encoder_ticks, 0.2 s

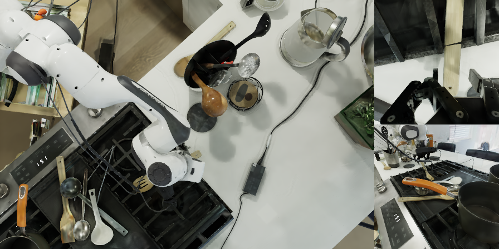R joints -11 36 -24 -83 36 119 -83, 677 -309 41, 24 18 -95, -59 81 0, 53. Camera 667 -320 1433, -1 9 -100, 99 13 0
1926,2457,1771,1107,2457,3403,1100,53

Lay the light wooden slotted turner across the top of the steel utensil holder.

1919,2469,1776,1128,2464,3395,1102,12
